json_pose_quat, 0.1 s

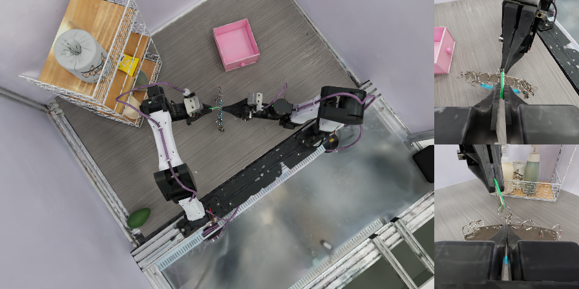R 279 -18 153, 66 74 13, 75 -66 0, 2. L 305 41 199, -35 -90 -25, -94 35 3, 3. Camera 90 154 1181, 9 -6 -99, -58 -81 0
{"right": {"position": [0.279, -0.018, 0.153], "rotation": [0.310, -0.603, -0.270, -0.684], "gripper": 0.002}, "left": {"position": [0.305, 0.041, 0.199], "rotation": [0.512, 0.457, -0.643, 0.339], "gripper": 0.003}}

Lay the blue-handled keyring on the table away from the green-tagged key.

{"right": {"position": [0.278, -0.019, 0.160], "rotation": [0.314, -0.592, -0.265, -0.693], "gripper": 0.000}, "left": {"position": [0.312, 0.043, 0.192], "rotation": [0.508, 0.457, -0.644, 0.344], "gripper": 0.000}}
